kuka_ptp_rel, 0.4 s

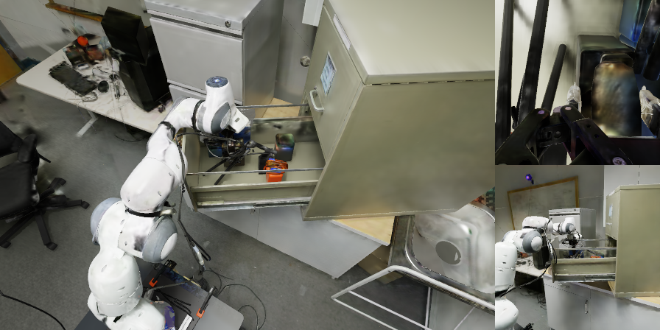R joints 0 18 6 -80 -6 103 61, 678 44 252, 9 -5 -99, 80 60 4, 56. Camera 108 -355 1104, 50 28 -82, 50 -87 0

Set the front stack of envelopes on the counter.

PTP_REL {A1 -0.03, A2 0.15, A3 0.05, A4 0.22, A5 0.06, A6 0.01, A7 -0.12}
GRIP(11.3)
